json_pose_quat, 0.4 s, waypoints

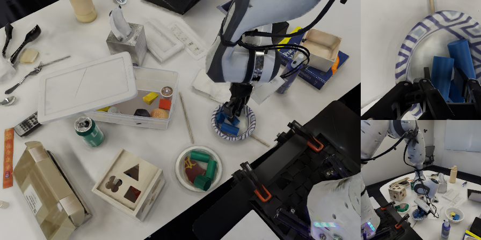R 376 -69 40, -23 21 -95, -9 97 24, 38. Camera 171 345 830, 35 -29 -89, -64 -77 0
{"arm": {"position": [0.376, -0.069, 0.040], "rotation": [0.110, 0.060, -0.986, -0.113], "gripper": 0.038}}

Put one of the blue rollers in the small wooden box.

{"arm": {"position": [0.377, -0.067, 0.030], "rotation": [0.097, 0.066, -0.986, -0.119], "gripper": 0.037}}
